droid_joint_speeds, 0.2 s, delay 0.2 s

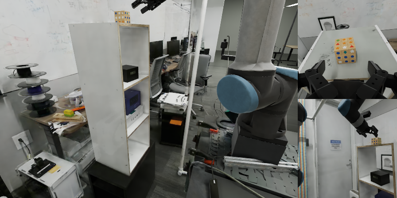R joints -220 -85 80 42 50 -196, 585 -110 365, 88 10 -46, 4 -99 -15, 85. Camera 162 617 269, 41 -81 -41, -89 -45 0

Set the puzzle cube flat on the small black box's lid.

[0.01, 0.03, -0.07, 0.07, 0.02, -0.08, 0.00]
